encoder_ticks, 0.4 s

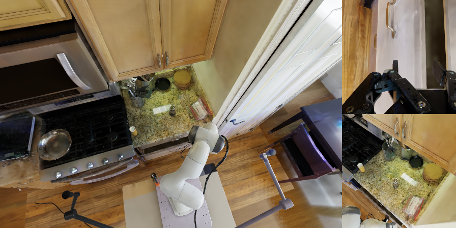R joints -42 66 -4 -112 86 135 -48, 371 -227 -186, 44 49 -75, 86 2 52, 59. Camera 4 59 1400, 42 -11 -90, -25 -97 0
1571,2795,2007,773,3028,3586,1500,59

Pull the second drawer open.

1591,2803,1993,807,3013,3610,1548,60
